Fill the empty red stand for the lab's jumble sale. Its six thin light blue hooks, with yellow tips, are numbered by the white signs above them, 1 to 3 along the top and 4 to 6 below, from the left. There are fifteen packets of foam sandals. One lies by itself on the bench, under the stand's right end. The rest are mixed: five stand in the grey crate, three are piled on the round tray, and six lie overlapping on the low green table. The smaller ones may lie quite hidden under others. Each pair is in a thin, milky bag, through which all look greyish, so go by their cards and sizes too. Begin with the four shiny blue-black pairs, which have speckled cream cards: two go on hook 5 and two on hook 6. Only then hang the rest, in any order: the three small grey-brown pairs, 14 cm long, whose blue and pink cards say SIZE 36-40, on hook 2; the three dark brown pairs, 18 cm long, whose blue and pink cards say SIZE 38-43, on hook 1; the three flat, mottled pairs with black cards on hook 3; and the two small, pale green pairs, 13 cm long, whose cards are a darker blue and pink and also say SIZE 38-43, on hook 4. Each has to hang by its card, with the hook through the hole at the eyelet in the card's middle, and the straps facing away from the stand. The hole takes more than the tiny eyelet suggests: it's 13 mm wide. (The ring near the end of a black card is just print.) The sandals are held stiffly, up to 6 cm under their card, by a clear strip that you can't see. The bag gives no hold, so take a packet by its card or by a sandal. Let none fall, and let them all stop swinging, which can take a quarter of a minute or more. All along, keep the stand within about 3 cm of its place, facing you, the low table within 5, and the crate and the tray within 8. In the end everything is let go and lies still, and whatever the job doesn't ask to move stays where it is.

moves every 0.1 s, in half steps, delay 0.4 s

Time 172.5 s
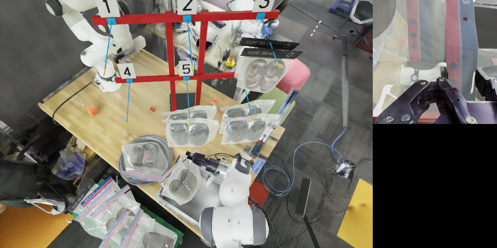C560 R505797374408495538502400493040e543708274

R525412467
R525418467
R521428470
R516438473
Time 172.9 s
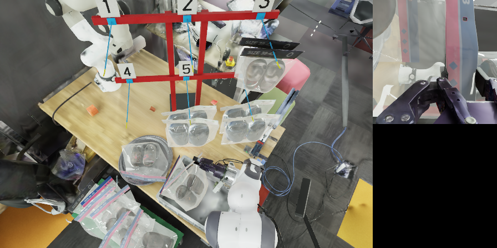C560 R514787364408495538502400492040e546700266

R512456481
R509468485
R504486493
R499494496
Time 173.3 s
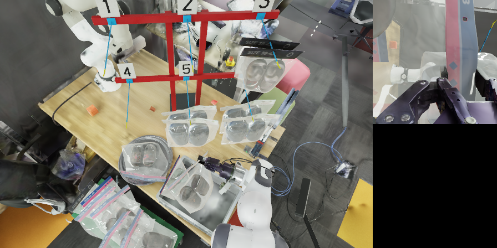C560 R519772359408495538502400493040e549691255

hold
hold
hold
hold
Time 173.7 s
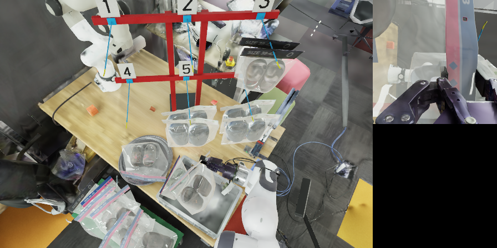C560 R521768357408495538502400493040e550688250

R487478497500496498490
R474458494500492498490
R452426491500486494490
R443412487500484492490
R433392486501484487490
R427384487502486485490
R425382496502492483490
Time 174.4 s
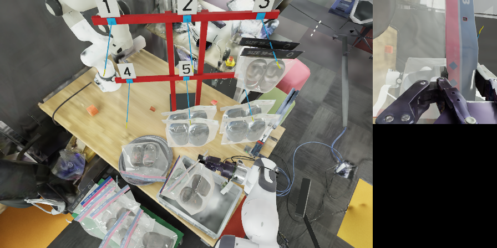C560 R515760356405497533501400492040e550685244

R425384504504496483490
R425386513504502483490
R424384517502508485490
R425382521503514487490
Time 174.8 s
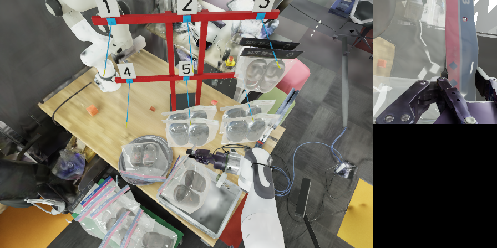C560 R502739353403504523493401491040e550681232

R424382519503518489490
R427382520504524491490
R427382520503526495490
R428380516502530501490
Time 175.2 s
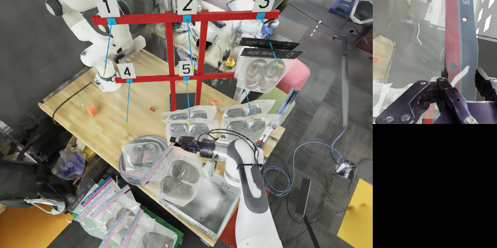C560 R484710356405515528481403488040e550678220

R432378517503532505490
R434378515503534512490
R434374517502534516490
R447398534502528516490
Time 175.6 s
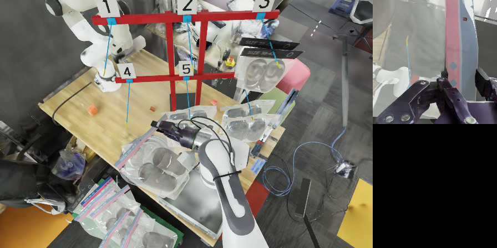C560 R470685360412517545476403489040e548678214

R457418550502524516490
R479460557500512508490
R490484552
R501500527
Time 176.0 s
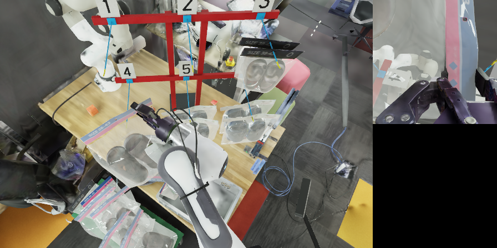C560 R457659362424507564484402492040e544678216

R502498510
R497496497
hold
hold
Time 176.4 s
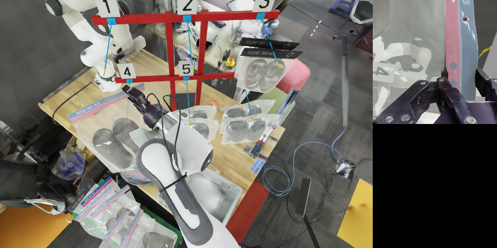C560 R455655372427504569487401493040e539679224

hold
hold
hold
R499484504
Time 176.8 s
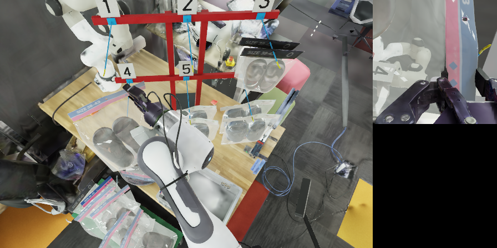C560 R454654371427504568488401493040e538679225

R498468507502500501490
R497448511505498503490
R498442515
R500442523502500501490
R497450530502500501490
R493474531
R496490532
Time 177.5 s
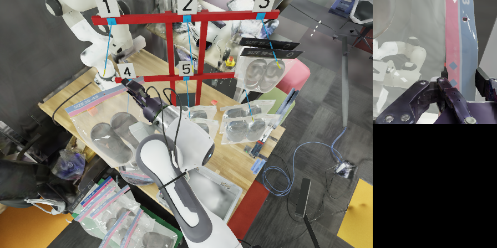C560 R454645373427502568489401490040e537680228

R500496516
R499496502
R499498496
hold
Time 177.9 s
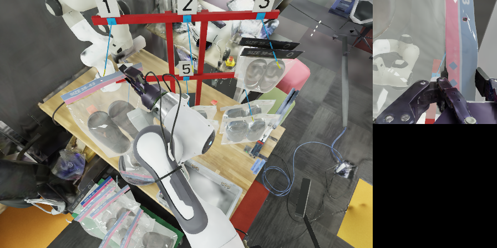C560 R454639379427501568489401489040e535682234

hold
hold
hold
hold
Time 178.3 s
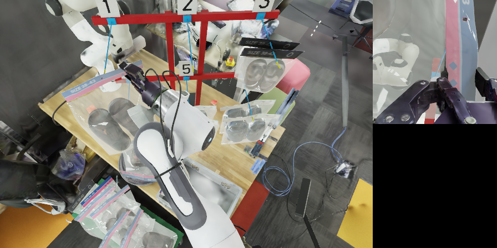C560 R453639380427501568489401489040e534683237

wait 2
R499498511
R498498523
R498500533
R497504536
R497504530
R499502527
R500502516
R500500508
hold
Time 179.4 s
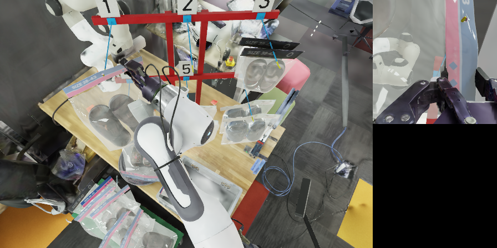C560 R453640386427501568489401489040e532685241

hold
hold
hold
R498498517504500501490
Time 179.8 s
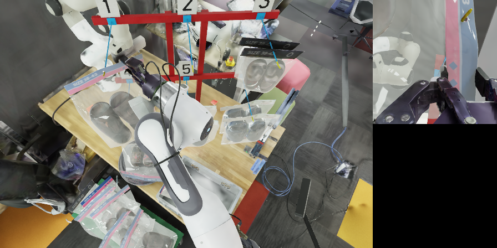C560 R453640388427501568489401489040e531687245

R498498532509500502490
R498500550512500505490
R498500556512500505490
R497494552512500505490
R496494549512500505490
R498494542511500503490
R499496537509500504490
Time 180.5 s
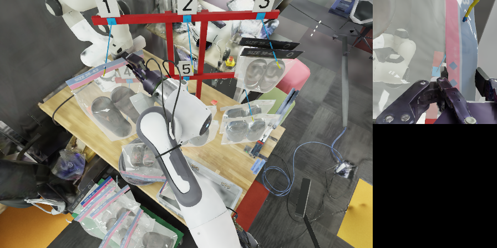C560 R453641396427495568491402483040e528691252

R499496529507498504490
R498496525507498502490
R499496519
R499498513502500501490
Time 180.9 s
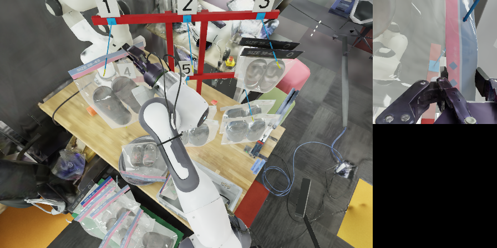C560 R452640405427488568494403477040e524700262

R499498504
hold
hold
hold
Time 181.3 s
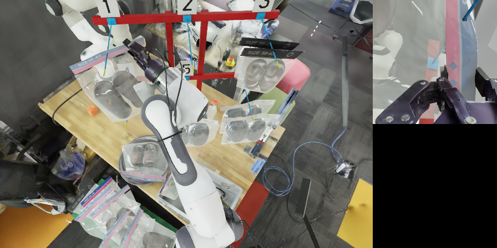C560 R452640409427486567495404474040e522707269

hold
R500502502500502500516
R500500500500502500516
R500500500500500500516
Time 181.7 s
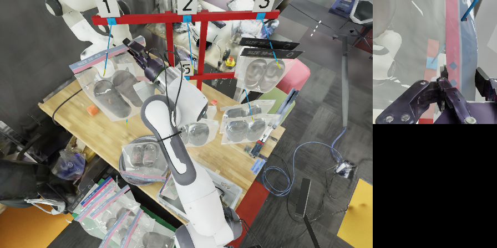C560 R452640409427485566495404473040e522709270

R500500500502500500509
hold
hold
hold
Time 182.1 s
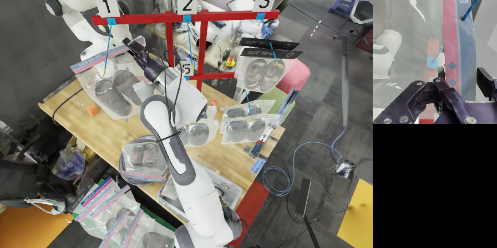C560 R452640409427485567495404473056e522709270

hold
hold
hold
hold
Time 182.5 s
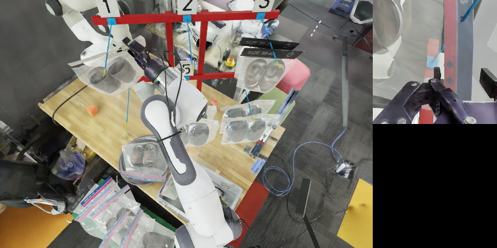C560 R452640409427485567495404473056e522708270

R500502494
R503502487
R504500476
R505500472
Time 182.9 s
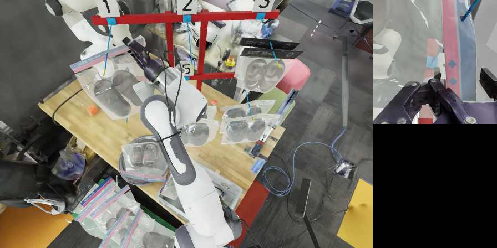C560 R452640409427485567495404473056e522707269

R506502457
R506502443
R509496405
R510496382498500500500
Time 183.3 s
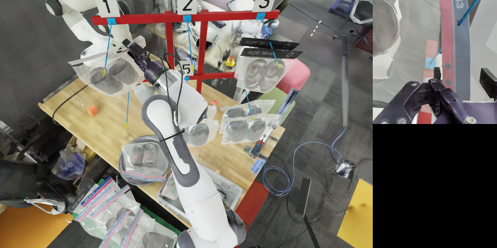C560 R452640405427484567495404472056e525700262

R499530374496498493500
R487558382498494484500
R470602415498488474500
R462616437499484471500
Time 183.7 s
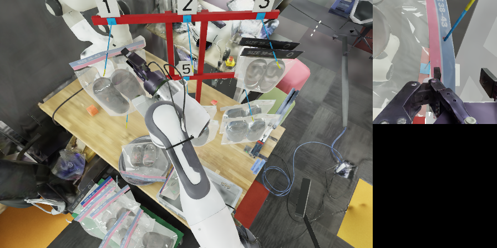C560 R453638388427484567496404472056e531688245

R456628464499482469500
R454626472500482469500
R455624478500480469500
R456626482499480469500
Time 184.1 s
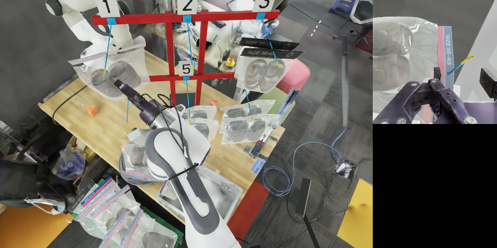C560 R447656369421497561482406472056e537680227

R458628488497478470500
R458628490499478469500
R462628489499478471500
R465630490499478471500
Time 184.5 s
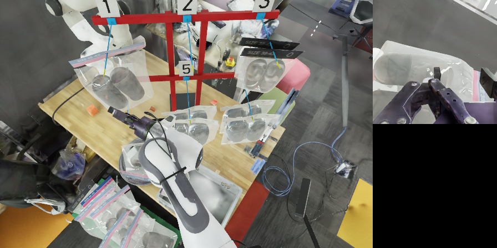C560 R437683364414516549465412468056e537680227

R467630492499476471500
R470628495501476471500
R472628497503474470500
R472630497505472470500
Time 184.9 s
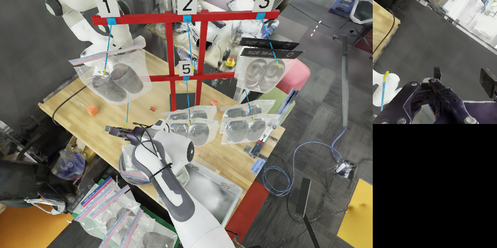C560 R428711361413535535453421462056e534682233

R477630500505470470500
R482632502507470469500
R486632501511466468500
R486632503513462468500
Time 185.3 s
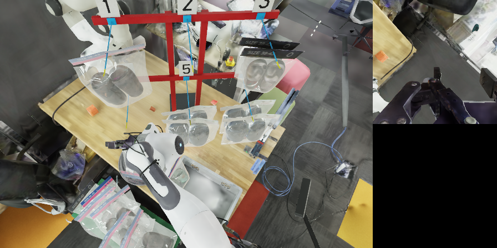C560 R422739359418553519445433450056e529687243

R494632508515456467500
R501634512516452467500
R512632514517448469500
R517628516517446469500
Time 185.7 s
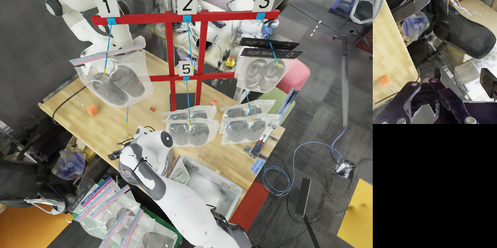C560 R418768358429570504447451431056e522695255

R533618525511444470500e475592566
R543612531507442471500e480610567
R550588533504448474500
R544570528502454477500
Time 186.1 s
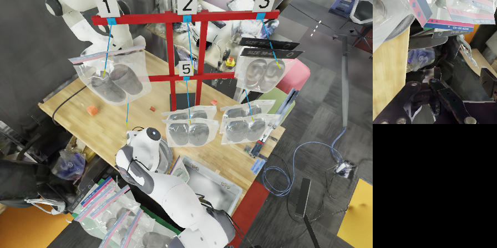C560 R420796359448585490470471409056e515710267

R513548511500476484500
R490544500496494493500
R489526499
R500506500
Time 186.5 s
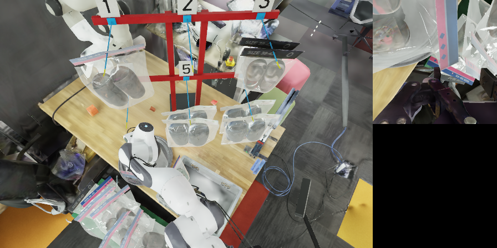C560 R429817364471593478503478402056e511729277

R507492502
R506496500
R504502499
hold
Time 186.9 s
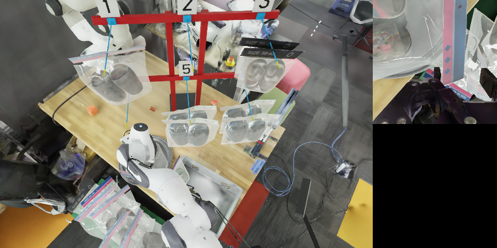C560 R427823364474594476506477403056e508739280

hold
hold
hold
hold
